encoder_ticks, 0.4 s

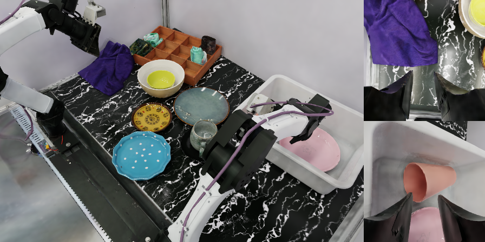R joints -4 123 100 -43 -53 -105, 509 -224 124, 29 78 -55, 81 11 58, 38. L joints 23 61 59 -48 11 13, 257 387 201, 66 7 -75, 11 -99 0, 30. Camera -109 -472 823, 45 48 -76, 73 -68 0
2007,3451,3182,1560,1443,850,38,2307,2744,2718,1505,2170,2192,30

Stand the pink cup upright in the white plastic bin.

2015,3478,3206,1581,1383,843,38,2307,2744,2718,1505,2170,2192,30
